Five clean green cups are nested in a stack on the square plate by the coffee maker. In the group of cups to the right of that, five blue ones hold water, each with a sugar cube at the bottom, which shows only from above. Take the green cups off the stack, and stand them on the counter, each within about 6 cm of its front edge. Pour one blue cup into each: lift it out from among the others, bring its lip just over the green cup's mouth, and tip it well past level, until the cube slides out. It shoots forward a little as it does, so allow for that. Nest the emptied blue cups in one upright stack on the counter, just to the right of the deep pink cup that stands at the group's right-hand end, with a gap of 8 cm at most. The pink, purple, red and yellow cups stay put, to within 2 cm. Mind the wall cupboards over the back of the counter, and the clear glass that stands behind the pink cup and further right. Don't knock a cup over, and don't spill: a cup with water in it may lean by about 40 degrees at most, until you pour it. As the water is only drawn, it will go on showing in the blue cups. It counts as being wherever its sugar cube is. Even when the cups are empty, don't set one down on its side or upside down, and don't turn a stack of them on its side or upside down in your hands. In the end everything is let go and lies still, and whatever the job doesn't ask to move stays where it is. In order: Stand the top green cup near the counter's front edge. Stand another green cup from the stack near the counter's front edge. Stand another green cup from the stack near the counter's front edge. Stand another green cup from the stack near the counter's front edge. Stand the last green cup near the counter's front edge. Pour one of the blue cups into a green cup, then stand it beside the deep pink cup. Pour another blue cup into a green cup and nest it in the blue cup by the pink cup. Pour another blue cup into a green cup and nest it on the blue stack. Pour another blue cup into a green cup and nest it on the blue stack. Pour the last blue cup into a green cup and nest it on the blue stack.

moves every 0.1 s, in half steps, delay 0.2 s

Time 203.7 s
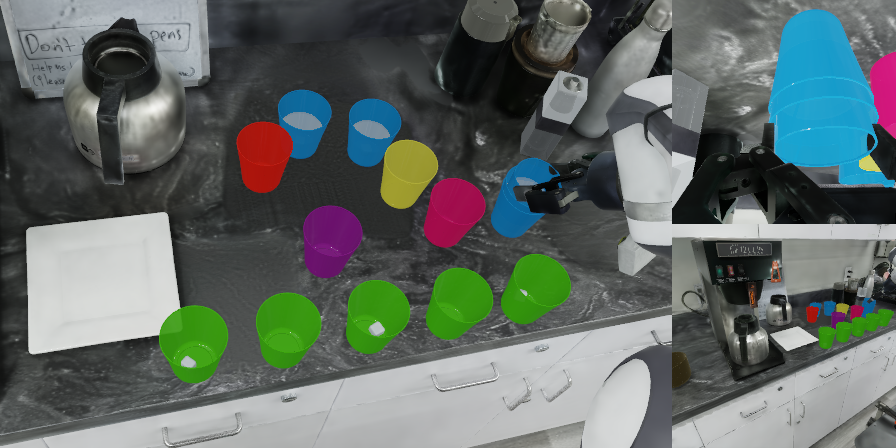C555 R601689399461577550421500439070e576588272

R502496496
R502496496
R502496496
R500496497
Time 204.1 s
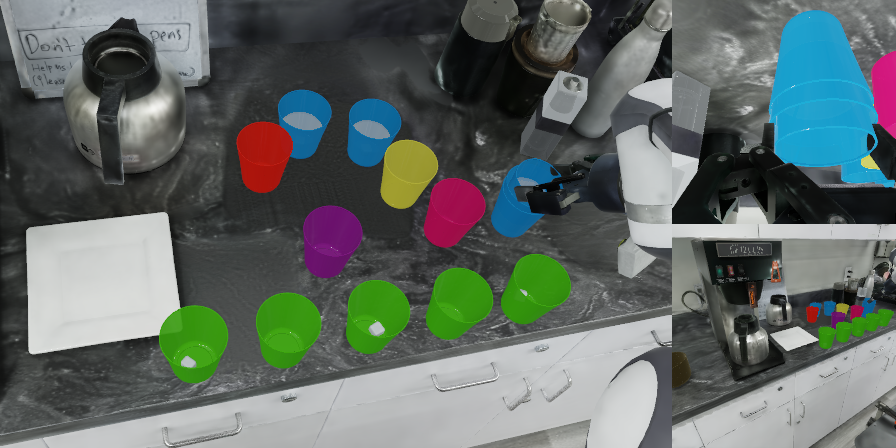C555 R602689399461577551420500440070e577588272

R500496497
hold
hold
hold
